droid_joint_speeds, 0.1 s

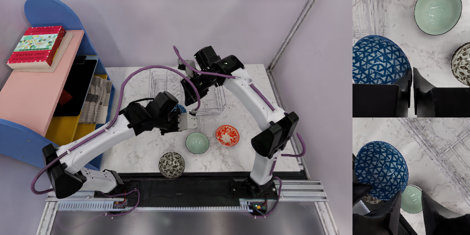R joints 32 109 117 -69 -23 -5, 323 -22 245, 16 58 -79, 72 -62 -31, 31. L joints -51 80 75 -49 7 41, 221 37 209, 27 -54 -80, -95 -3 -31, 4. Camera -112 13 858, 50 3 -87, 0 -100 -3

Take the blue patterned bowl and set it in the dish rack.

[0.00, 0.00, 0.00, -0.01, -0.01, 0.00, 0.65, 0.00, 0.00, 0.00, 0.01, 0.01, 0.01, 1.00]
